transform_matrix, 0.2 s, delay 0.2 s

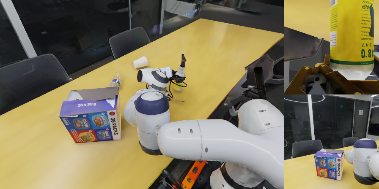R 544 -398 114, -19 -92 -35, 98 -20 0, 72. Camera 57 422 780, 54 -51 -67, -69 -73 0
matrix: 0.072 0.979 -0.192 0.544 0.344 -0.205 -0.916 -0.398 -0.936 0.000 -0.351 0.114; gripper: 0.072

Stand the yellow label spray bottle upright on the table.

matrix: 0.067 0.979 -0.192 0.544 0.329 -0.203 -0.922 -0.399 -0.942 -0.001 -0.336 0.117; gripper: 0.090
